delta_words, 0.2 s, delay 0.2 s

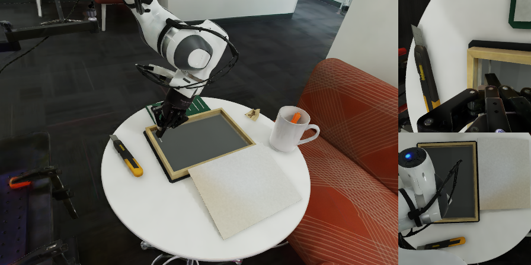R -75 527 566, -42 88 -22, 77 48 42, 1. Camera 551, 6 67 74, 100 -9 0

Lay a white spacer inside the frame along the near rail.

R left 2 down 1 near 2 tipaway 0 open 13
